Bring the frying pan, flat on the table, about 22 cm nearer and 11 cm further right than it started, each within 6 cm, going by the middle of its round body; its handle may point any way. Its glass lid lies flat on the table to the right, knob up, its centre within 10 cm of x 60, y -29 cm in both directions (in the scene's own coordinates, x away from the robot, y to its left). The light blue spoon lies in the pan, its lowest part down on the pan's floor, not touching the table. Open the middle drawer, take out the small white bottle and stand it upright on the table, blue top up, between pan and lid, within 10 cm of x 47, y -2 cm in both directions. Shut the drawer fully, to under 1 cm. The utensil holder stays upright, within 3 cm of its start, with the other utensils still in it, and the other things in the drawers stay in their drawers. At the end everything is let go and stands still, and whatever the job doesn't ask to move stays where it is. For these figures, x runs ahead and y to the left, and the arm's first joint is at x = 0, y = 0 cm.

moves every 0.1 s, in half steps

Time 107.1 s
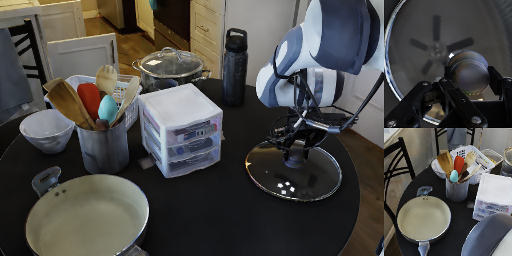C534 R571666456503600500400503493052e558535358

R487500506502504508490
R488504503499502507490
R487502502499502507490
R487502502499502507490
R489502501499502507490
R489502501499502507490
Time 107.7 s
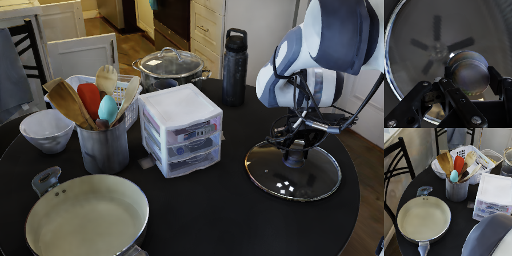C534 R571666456502600500400502493052e558535358

R489502501499502507490
R489502501499502507490
R488502499498502505490
R490502498
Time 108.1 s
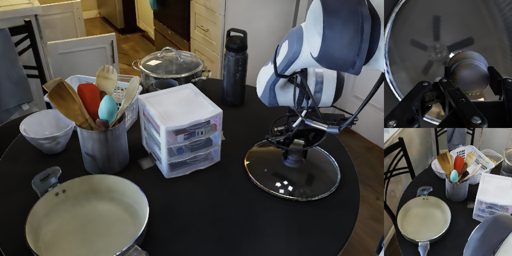C534 R570666457501600500400501494052e559536358

R491502495
R493502495
R494502492
R494502492
R494502492
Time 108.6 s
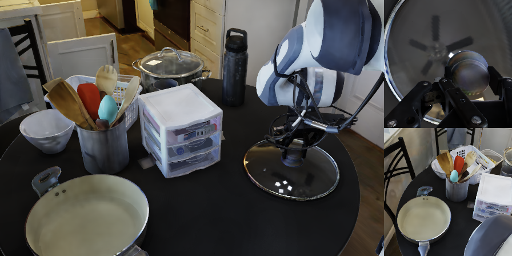C534 R570666457500600501400500495052e559536358

R496502493496498502520
R496502493498498501520
R499502494498498501520
R505498496500498500513
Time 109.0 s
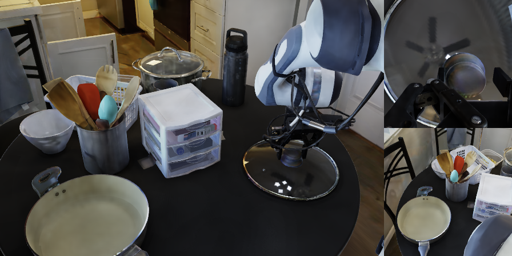C534 R568667457499600499400499494070e559536358

R510470497501500497492
R511444499501500497487
R498400496502502499491
R486360494504504498500
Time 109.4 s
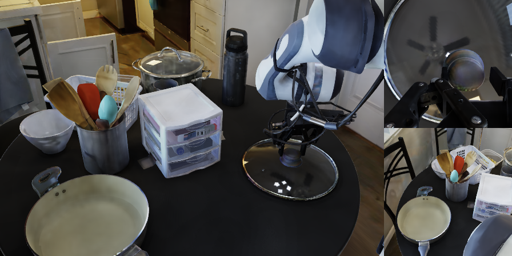C534 R568662457498600499400498494059e559534356

R451340486506510499500
R418338478509516500500
R388354466512522501500
R372372456513524500500
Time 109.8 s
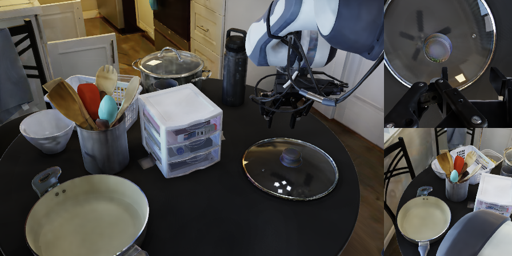C534 R554639459495600504400495500059e556524347

R366388450514528502500
R368394449514528502500
R369400451516530501500
R371404454518530500500
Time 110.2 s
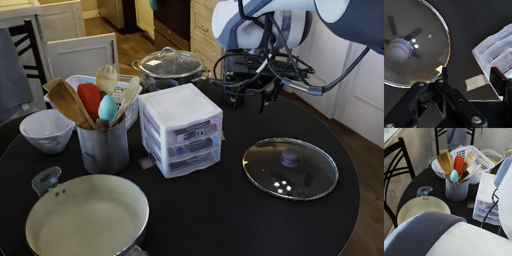C534 R531624454493599511401491512059e551517337

R369412455518532500500
R365420457518532500500
R360430459519534502500
R359438462521534501500
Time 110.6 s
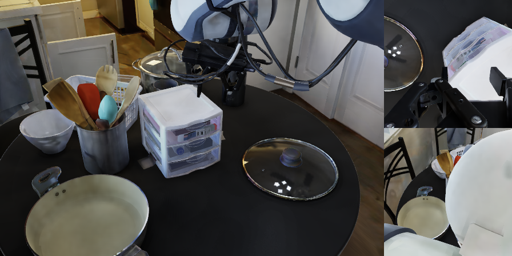C534 R507613449493598517404488525059e547514329

R355448464521536503500
R354456465520536504500
R351460468521536506500
R348462472521536506500
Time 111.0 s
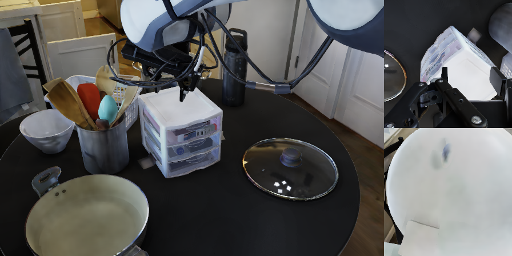C534 R482607442493597525410484540059e542513325

R345462478521536506500
R340466483521536506500
R345472489519534506500
R352478493518534505500
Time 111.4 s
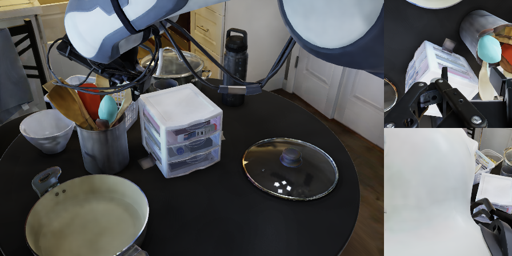C534 R460602436494594532417477550059e537514324

R389496505514528502500
R420514519512522501500
R460516527508514498500
R485510529508510498500
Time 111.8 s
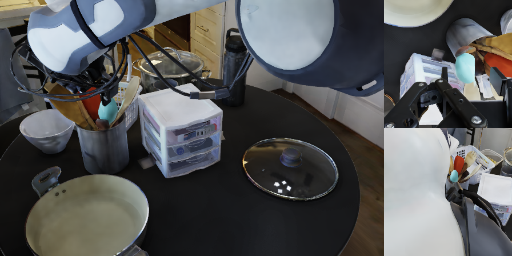C534 R444604435495593536423474558059e529519327

R497500526507508496500
R503492519507506496500
R503490514507504496500
R504492513507504496500
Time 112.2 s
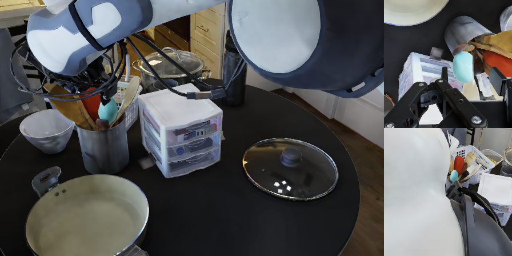C534 R444604437496593537423473558059e528520328

R503496510505504497500
R502498504
hold
hold
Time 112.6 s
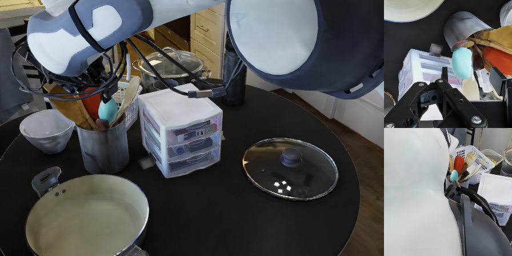C534 R444603437497592539424473559059e528520328

hold
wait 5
R499518507
R499538516496498500500
R499550521
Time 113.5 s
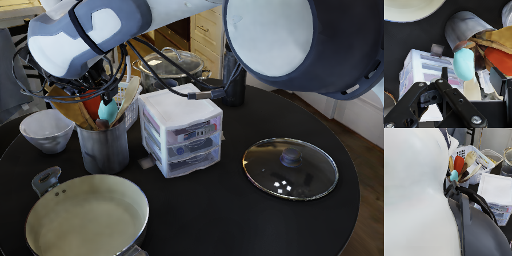C534 R445606438498592538424474560059e527521329

R494556525
R493552526
R489548528
R489530523
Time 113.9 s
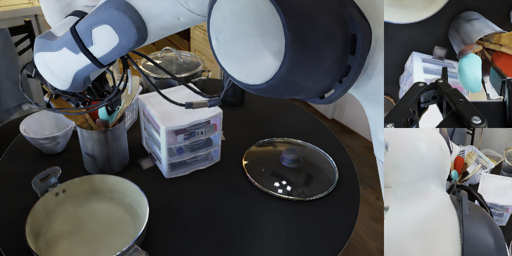C534 R445614440500593537424476560059e525524332

R490526520
R489522519500496504500
R491522518500496504500
R490518516500496504500
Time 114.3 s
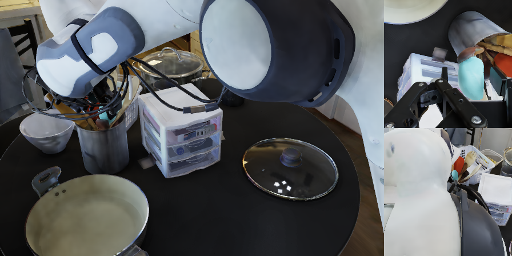C534 R445617442500593537424477561059e523525334

R490518516501496506500
R492516515501496506500
R492518515501496506500
R492518515501496506500
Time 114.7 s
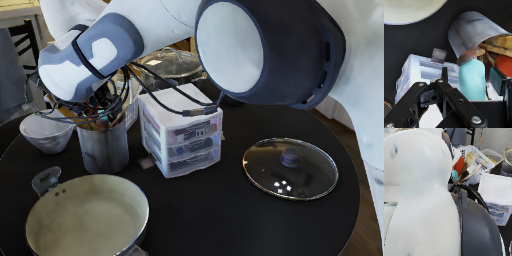C534 R445620443500593537424476561059e522527335

R492516515501496506500
R493510512501496506500
R492506511501496506500
R493502508500496504500
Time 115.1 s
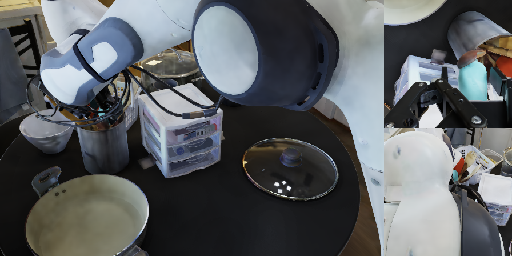C534 R445621444500593537424476560059e522528335

R493500508500496504500
R493500508500496504460
R495502507500496504460
R494502505500496504460
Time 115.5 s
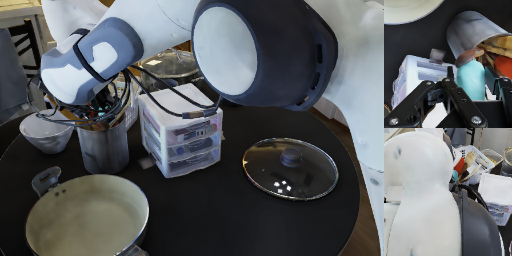C534 R444621444499593537424475560041e522528336

R496502502500498504460
R496502497497498504462
R496504497499500503462
R497502495499500503462
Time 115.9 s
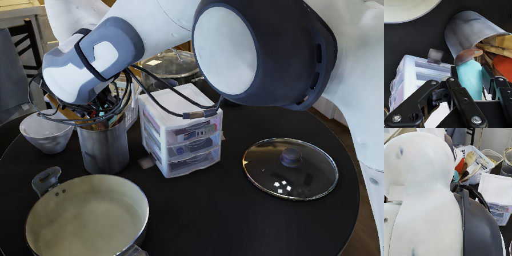C534 R444621445498593537424474559037e522528336

R497504495
R499502494
R502502495
R502502495
R502502495
R503502496
R503484483
